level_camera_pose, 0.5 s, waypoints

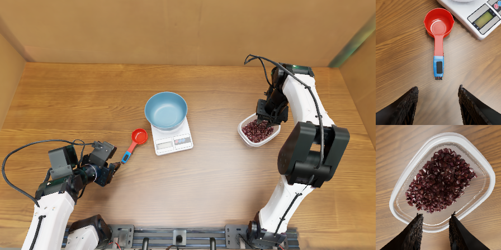R 290 681 363, -2 100 -6, 96 0 -27, 28. L -259 713 219, 31 77 55, 88 0 -48, 51. Camera 799, 1 89 46, 100 -1 0
R572670341498600494596500473028 L435678305531577555588500452051

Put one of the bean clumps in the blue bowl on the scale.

R577674338497600491598500479028 L435678305531577555588500452050
